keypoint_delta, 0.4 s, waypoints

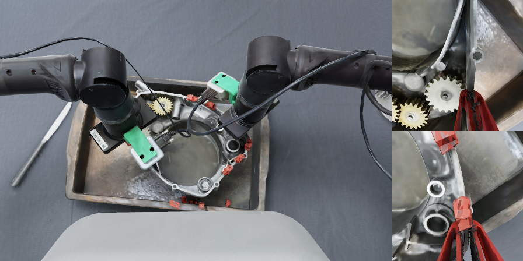R 118 747 268, -4 100 -5, 72 6 69, 6. L -96 740 241, 5 100 -6, -79 0 -61, 4. Camera 885, 4 94 33, 100 -4 0

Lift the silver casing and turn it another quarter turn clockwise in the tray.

R469492430494500528496499502 L493490562490501514491501488
